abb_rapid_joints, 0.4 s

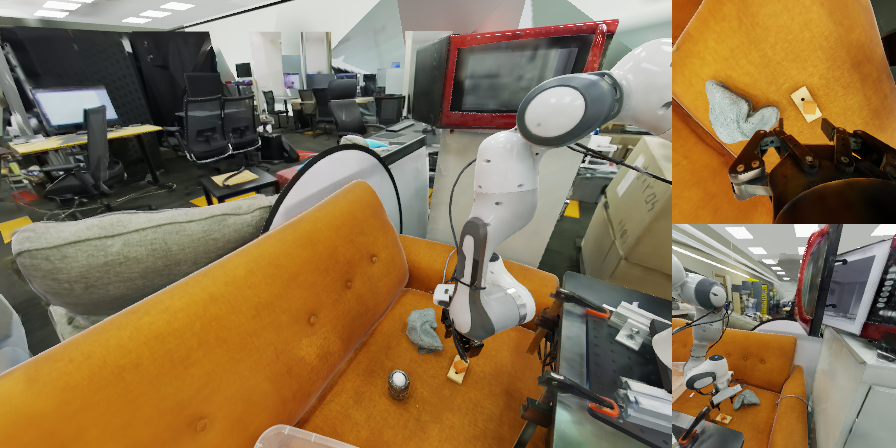R joints -8 67 10 -129 30 199 -90, 381 -25 151, 2 -1 -100, -82 57 -2, 67. Camera 318 593 884, 55 -67 -49, -79 -61 -4
MoveAbsJ [-8.4,67.3,9.7,-128.6,30.1,199.0,-89.6], vmax, fine, tool0;
g_MoveTo 66.7;

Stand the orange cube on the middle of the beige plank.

MoveAbsJ [-5.3,56.5,7.9,-134.5,32.7,191.6,-88.7], vmax, fine, tool0;
g_MoveTo 69.8;
